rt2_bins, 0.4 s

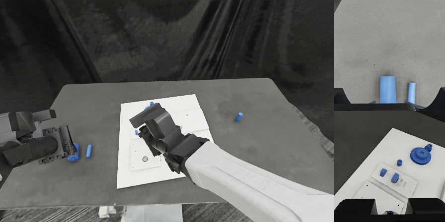R 380 33 66, 60 44 -67, 59 -80 0, 9. L 366 340 60, 56 13 -82, 24 -97 1, 49. Camera 157 -11 544, 61 -2 -79, -6 -100 -2

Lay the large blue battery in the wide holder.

0 127 128 127 128 128 128 255 129 128 128 128 127 128 84
